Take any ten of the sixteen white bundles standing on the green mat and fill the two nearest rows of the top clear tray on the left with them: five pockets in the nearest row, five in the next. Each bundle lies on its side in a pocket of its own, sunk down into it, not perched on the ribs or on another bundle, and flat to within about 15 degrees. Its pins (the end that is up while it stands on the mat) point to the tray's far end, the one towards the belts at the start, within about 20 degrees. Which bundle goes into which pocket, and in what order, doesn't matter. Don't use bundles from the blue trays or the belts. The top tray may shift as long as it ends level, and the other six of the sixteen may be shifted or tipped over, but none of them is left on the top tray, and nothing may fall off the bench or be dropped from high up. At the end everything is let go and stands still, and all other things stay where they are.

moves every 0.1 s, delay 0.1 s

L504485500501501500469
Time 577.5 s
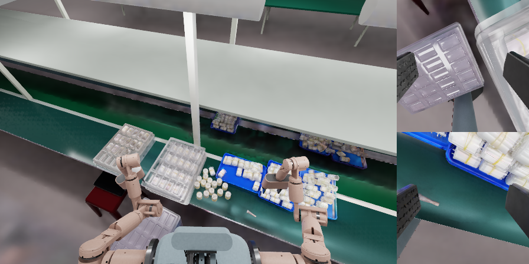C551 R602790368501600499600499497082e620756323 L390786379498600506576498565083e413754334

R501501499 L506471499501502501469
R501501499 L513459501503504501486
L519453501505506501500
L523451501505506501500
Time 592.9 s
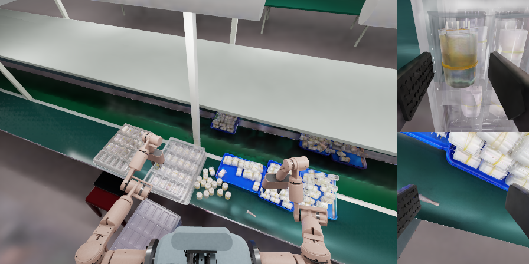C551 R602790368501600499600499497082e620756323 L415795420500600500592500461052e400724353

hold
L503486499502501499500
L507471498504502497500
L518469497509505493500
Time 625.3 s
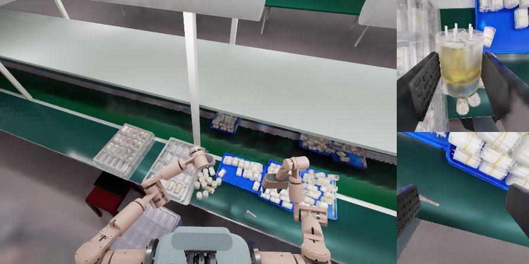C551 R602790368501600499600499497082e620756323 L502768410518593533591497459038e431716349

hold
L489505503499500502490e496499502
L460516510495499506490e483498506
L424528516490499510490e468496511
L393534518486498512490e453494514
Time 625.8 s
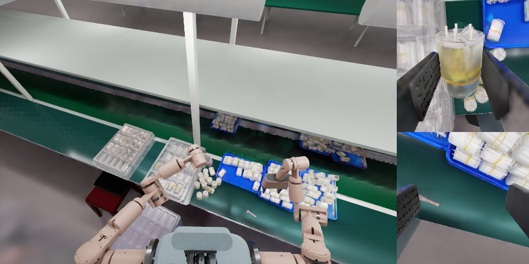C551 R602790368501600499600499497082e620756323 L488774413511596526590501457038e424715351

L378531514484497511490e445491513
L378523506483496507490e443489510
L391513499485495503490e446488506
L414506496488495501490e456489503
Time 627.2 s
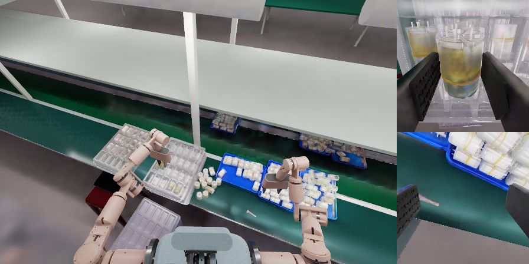C551 R602790368501600499600499497082e620756323 L428787415499600496592500462038e397711357

L499512498e500516497
L499512499e502516497
L501514499
L501515499
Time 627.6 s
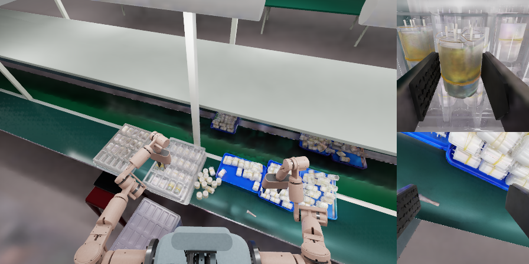C551 R602790368501600499600499497082e620756323 L427792415498600497593500462038e397715356

L500511499
L500506499500500500514
L500502500500500500514
L500501500500500500508
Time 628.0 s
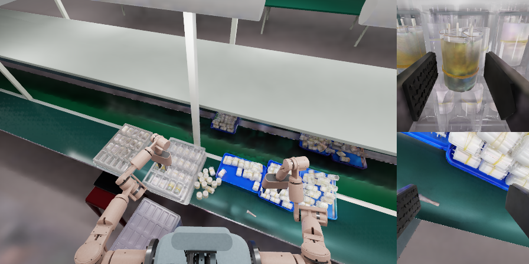C551 R602790368501600499600499497082e620756323 L427795415499600496593500462051e397717355

hold
hold
hold
L502487499503500499500
L505474499505501498500
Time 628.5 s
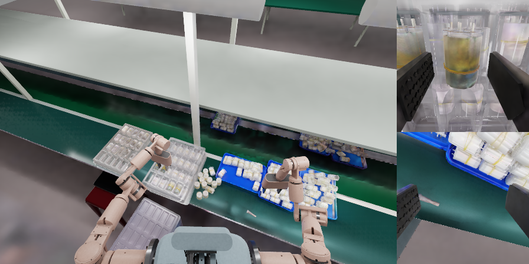C551 R602790368501600499600499497082e620756323 L429793415500600498592500462051e396718355

L516469494506502497500
L524469489507501497500
L517483492505501498500e498512496
L505496497e502509498
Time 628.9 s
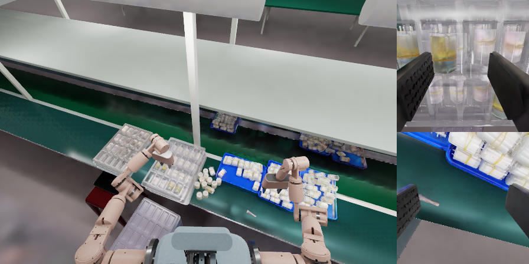C551 R602790368501600499600499497082e620756323 L436782412503600507592500460051e391720354

hold
hold
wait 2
L503502501501500501500e502502500
L512507502505500503500e507510498
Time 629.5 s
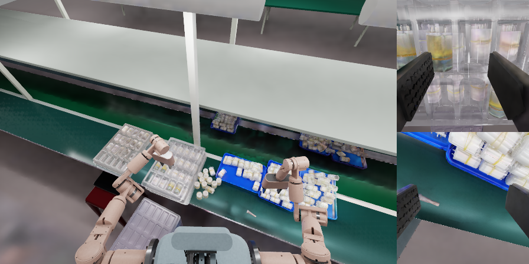C551 R602790368501600499600499497082e620756323 L435783412503600507592500461051e393724353

L526512501511499505500e513522494
L544513498517499504500e519532490
L561510492520500499500e523537486
L574503483521500494500e524538483
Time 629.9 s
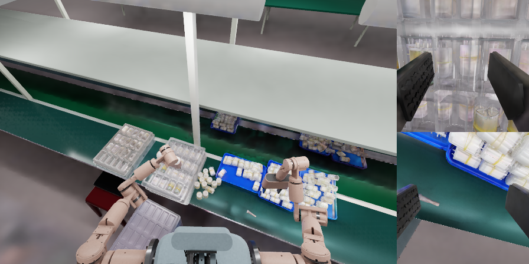C551 R602790368501600499600499497082e620756323 L451786412499595530593512466051e399733350

L579494475519500489500e525535482
L575487470516501485500e522531482
L560485471512501485500e517525484
L537490479506501490500e510516489
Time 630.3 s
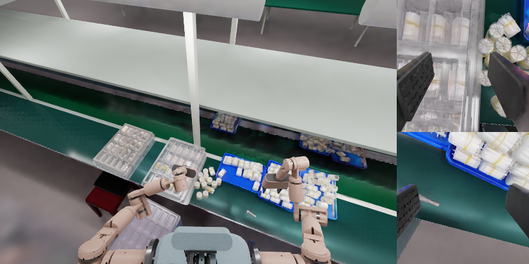C551 R602790368501600499600499497082e620756323 L479782401515584551595502469051e407744344

L515496491502501496500e505506495
L504499498
hold
hold
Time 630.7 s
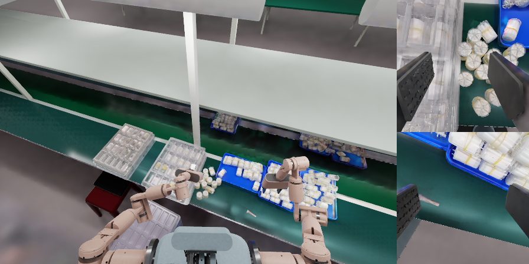C551 R602790368501600499600499497082e620756323 L483781398519583553595499468051e409748341

hold
L502503501e500503498
L509510504502500497500e502512491
L517520507504500494500e504524482
L522530508506501493500e506533472
L525536506508502494500e508539464
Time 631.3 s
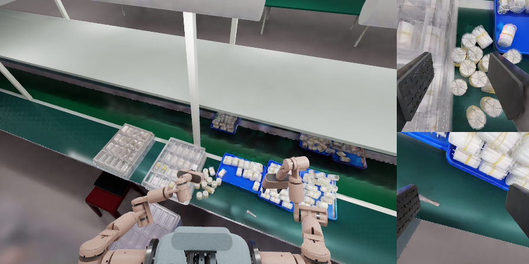C551 R602790368501600499600499497082e620756323 L490787401525578557594494467051e410756334

L527540501509503495500e510541456
L528542495510505495500e510540450
L527542487510506497500e509537447
L526540479510507499500e509532447
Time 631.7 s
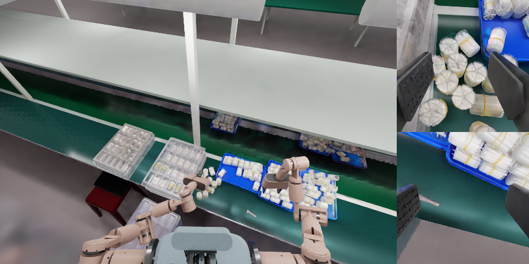C551 R602790368501600499600499497082e620756323 L501803401534566566591493460051e413771317

L526534474510508500500e509526449
L523529472508508501500e508520455
L519523475505507501500e506513465
L512514483503504500500e504507479
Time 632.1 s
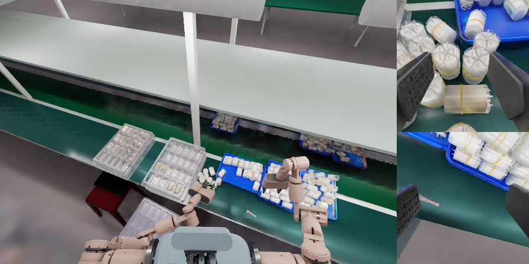C551 R602790368501600499600499497082e620756323 L510814391542558570586499449051e415779300

L504506493e501503491
L501502498
hold
hold
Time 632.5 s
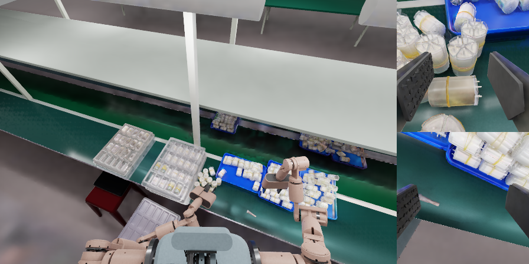C551 R602790368501600499600499497082e620756323 L511815389543557570585500448051e416781297

hold
L502504504
L505508507
L506509509
L507509509e513498498
L506507508e512498497
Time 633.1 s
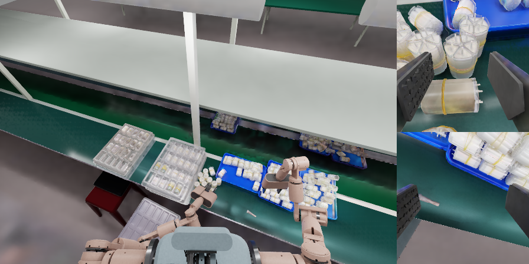C551 R602790368501600499600499497082e620756323 L513819392543557570585500448051e418780297

L506508507
L506509509
L505507509
L505505510
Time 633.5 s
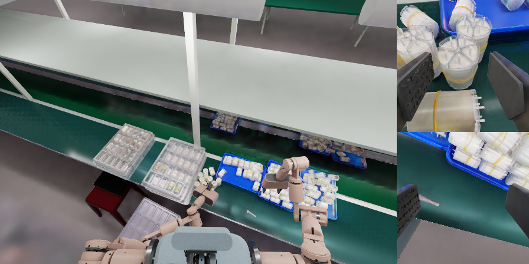C551 R602790368501600499600499497082e620756323 L516823395543557570585500448051e422778298

L506502512
L505500508
L502499503500500500478
L500499500500500500478
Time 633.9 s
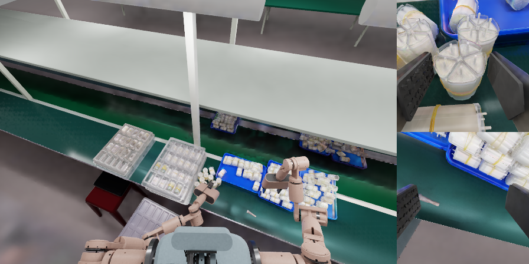C551 R602790368501600499600499497082e620756323 L518823398543557570585500448040e424777300

L500500500500500500490
L500500500500500500491
L500500500500500500491
L496485498498500501490
L493470497496500502490
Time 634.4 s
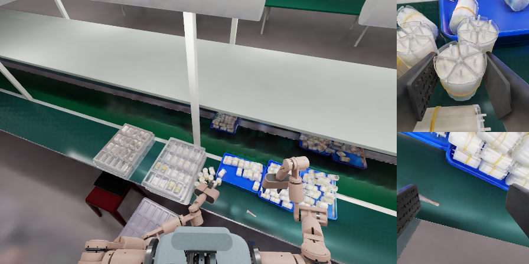C551 R602790368501600499600499497082e620756323 L517822398542558570585500448040e424776301

L489460498490499504490
L484458498486498506490
L482457501484497507490
L481460503484498507490
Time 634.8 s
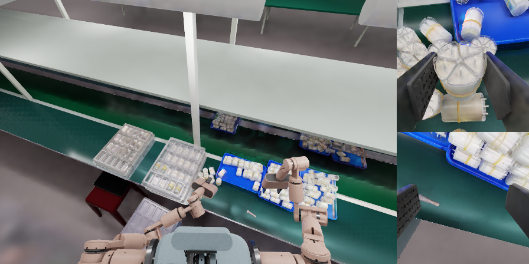C551 R602790368501600499600499497082e620756323 L510807397534574558587500450040e427769312

L479459505484498507490e505458554
L475458506484498507490e497450559
L470455511485499508490
L467456512485498508490
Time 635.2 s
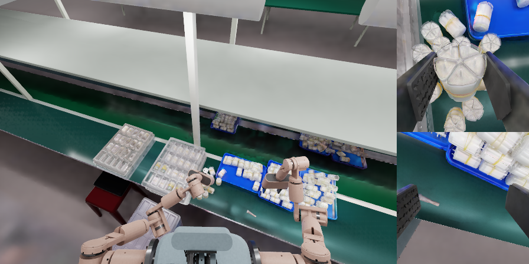C551 R602790368501600499600499497082e620756323 L499791398523589539588498452040e430751331

L466455512485497507490e495437544
L465455513485498507490e492432540
L463456515486498507490
L462457515486498507490
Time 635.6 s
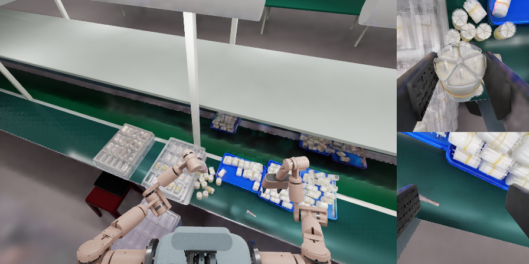C551 R602790368501600499600499497082e620756323 L485775403512598518589497455040e429728346

L478473510492499504490
L495487504e496481506
L501498500e496495503
hold
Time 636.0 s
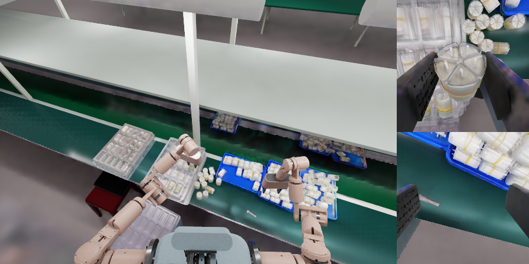C551 R602790368501600499600499497082e620756323 L480768405508599511590497456040e428715350

hold
hold
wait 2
L468516493493499505490e487502504
L400542472476497515490e460503510
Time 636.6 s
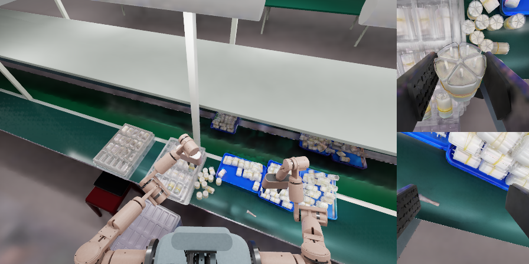C551 R602790368501600499600499497082e620756323 L476770404506599508590498456040e424714352

L351549449462495519490e439503513
L403526465476495511490e459501507
L442509476485495506490e473500503
L473503486492498502490e488499502
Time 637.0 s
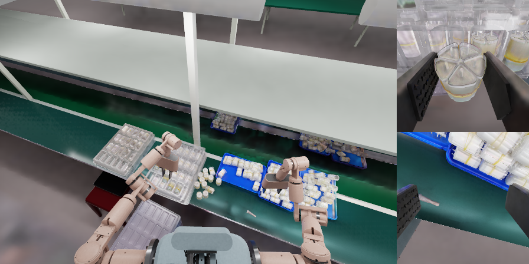C551 R602790368501600499600499497082e620756323 L435783390488595471592500460040e410715355

L487501495497498501490
hold
hold
hold
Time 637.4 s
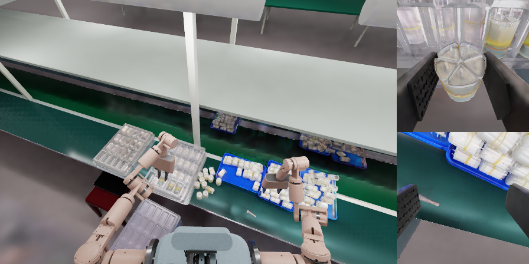C551 R602790368501600499600499497082e620756323 L430783389487594468593500462040e408716355

L500506501
L500512501
L500514501
L500513500
L500513500
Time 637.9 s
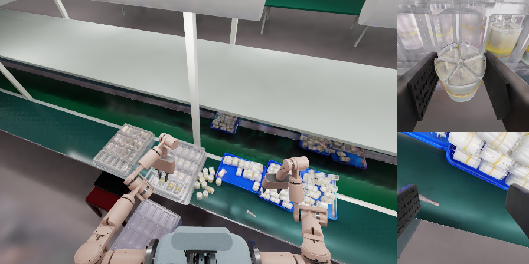C551 R602790368501600499600499497082e620756323 L431787389487594468593500463040e408717355

L500514500
L500515500
L500514499
L500507499500500500514
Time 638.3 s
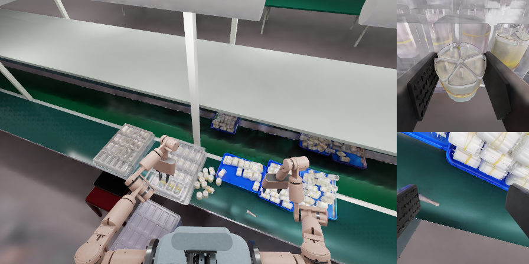C551 R602790368501600499600499497082e620756323 L431793390488594468593500463040e409718354

L500502499500500500513
L500501500500500500506
L500501500
hold
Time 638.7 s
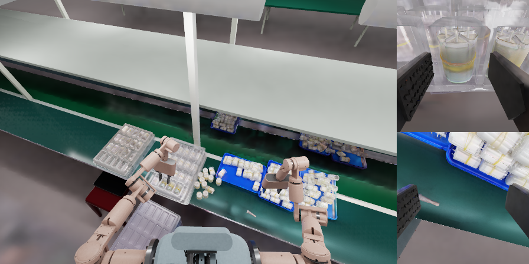C551 R602790368501600499600499497082e620756323 L431794389488594468593500462052e409719354

hold
L506485502503501499500
L513470503506501498500
L523465505512501495500
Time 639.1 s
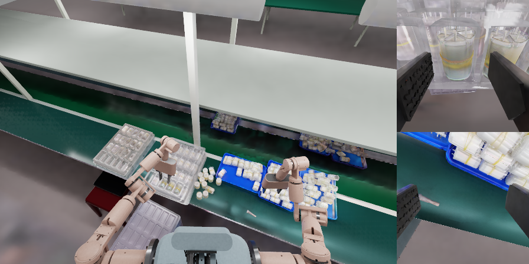C551 R602790368501600499600499497082e620756323 L434789390488596473592500461052e407721354

L529465506516501492500
L529471506518503491500
L527475506518502492500
L527478505517502492500
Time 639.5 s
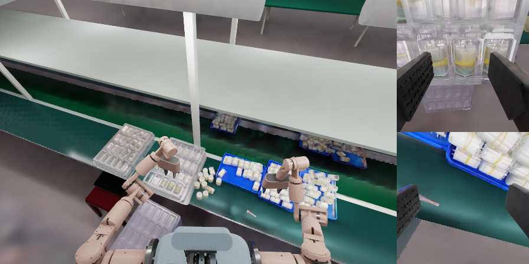C551 R602790368501600499600499497082e620756323 L447775392501600497592498460052e403726353

L528478505517502492500
L530477506518502492500e496508497
L532476506518502492500e497506498
L534475506518502492500
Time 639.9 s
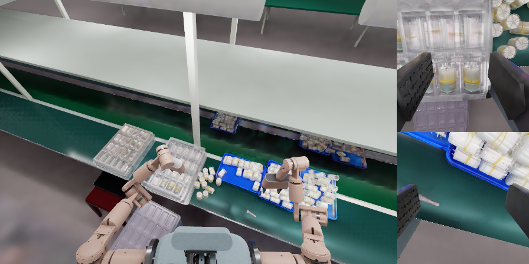C551 R602790368501600499600499497082e620756323 L459765394513597522591498458052e402730351

L536474507518502492500
L522485504510501496500
L507496500
hold
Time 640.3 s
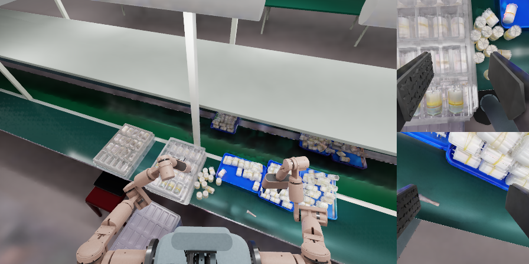C551 R602790368501600499600499497082e620756323 L468759396520591536590498456052e403732351

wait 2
L501502501e499503499
L505507503501500498500e500509496
L509514506503500496500e501518492
L513521507504499495500e502526487
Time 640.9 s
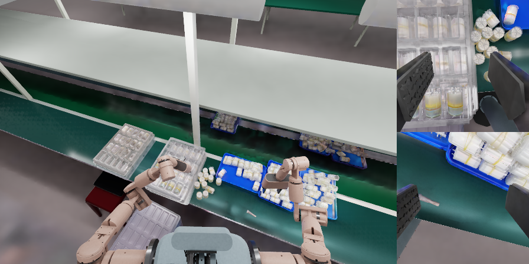C551 R602790368501600499600499497082e620756323 L469761397521590538590497457052e403734349

L516526508505498495500e504532483
L519529508507499494500e505537478
L520531507508499493500e505542472
L520532505509499493500e505544467
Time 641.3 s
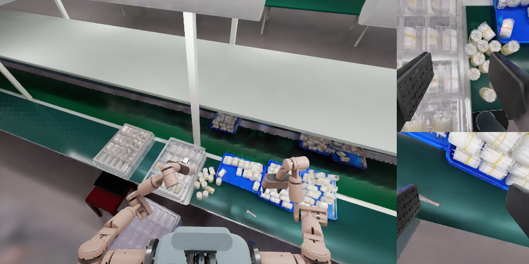C551 R602790368501600499600499497082e620756323 L476772402529583548591493459052e405749340

L520531502510499493500e506544462
L519528498511499494500e506543457
L517525494512500495500e506541453
L516520490512500495500e506538450
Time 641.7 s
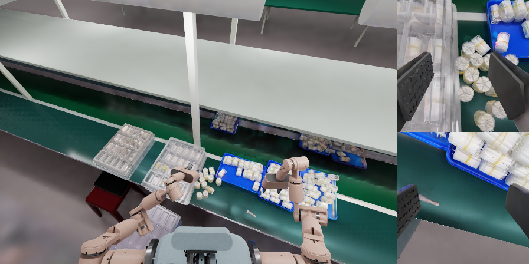C551 R602790368501600499600499497082e620756323 L484782402535571561590492458052e407766324

L514516486512500495500e506534448
L513511483512500496500e506530447
L511507481512501498500e506525448
L509503480511501499500e506520451
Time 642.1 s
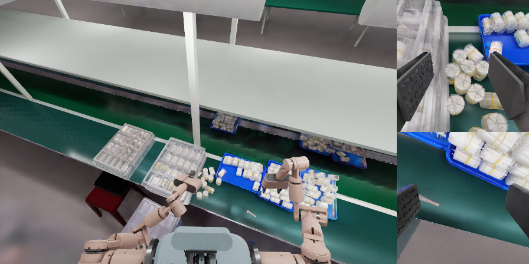C551 R602790368501600499600499497082e620756323 L489786397539556573590494456052e408778304

L507501480510501499500e505516455
L506499481509501499500e504512461
L505498483507501499500e503508468
L504498487505500500500e503505477
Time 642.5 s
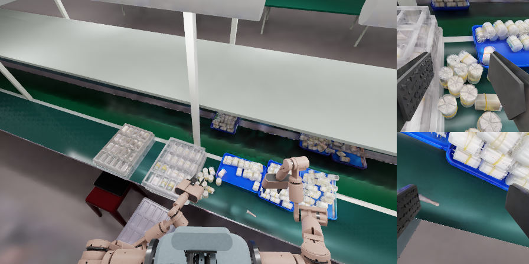C551 R602790368501600499600499497082e620756323 L491785390541545579589499454052e410784289

L502499492e503502486
L501499496e501501494
hold
hold
